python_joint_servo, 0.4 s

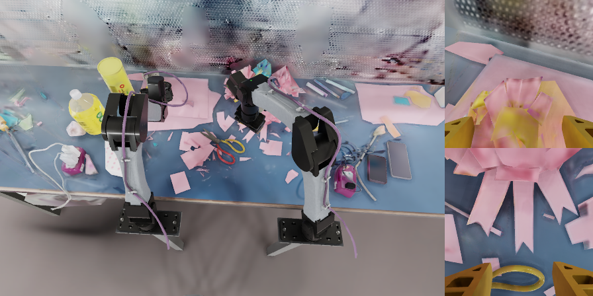R joints 34 119 99 -66 9 70, 356 -58 83, 14 -10 -99, -59 -81 0, 42. L joints 1 121 61 32 -18 -10, 534 332 53, 84 32 -45, 37 -93 1, 65. Camera -158 22 876, 46 2 -89, 6 -100 1
right.servo_j([0.600, 2.084, 1.730, -1.160, 0.162, 1.221])
right.gripper.move(0.042)
left.servo_j([0.018, 2.113, 1.066, 0.558, -0.309, -0.172])
left.gripper.move(0.065)

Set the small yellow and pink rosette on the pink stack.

right.gripper.move(0.041)
left.servo_j([0.016, 2.113, 1.070, 0.548, -0.312, -0.173])
left.gripper.move(0.093)
